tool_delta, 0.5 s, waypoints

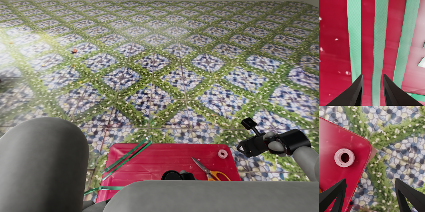R 381 630 359, -17 90 40, 91 -1 41, 65. L 112 692 163, 1 100 -1, -97 1 -22, 26. Base. Camera 733, 0 72 69, 100 0 0

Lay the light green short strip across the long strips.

R501501500499500500501 L503485510499499504501 B500500500
